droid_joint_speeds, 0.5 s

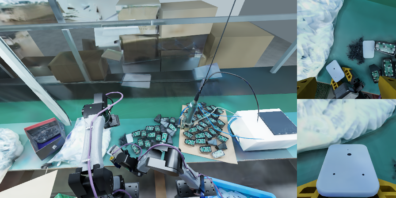R joints 73 124 54 43 18 9, 199 263 18, 54 71 -45, 80 -60 1, 38. L joints 8 80 86 -78 -2 -5, 284 255 239, 31 7 -95, 23 -97 0, 65. Camera -100 35 852, 68 -1 -73, -4 -100 -2

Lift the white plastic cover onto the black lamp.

[0.00, -0.01, -0.01, 0.01, -0.01, -0.01, 0.73, 0.00, 0.01, 0.01, -0.01, 0.00, 0.00, 0.29]
